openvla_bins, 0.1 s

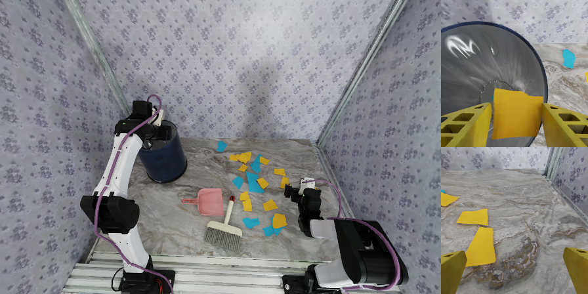R 386 194 838, 26 -39 88, 97 12 -23, 93. L -258 -60 783, 8 -1 100, 100 2 -8, 46. Camera 831, -2 -68 -73

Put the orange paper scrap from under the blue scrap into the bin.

128 128 128 128 128 128 255 123 128 132 128 125 126 114
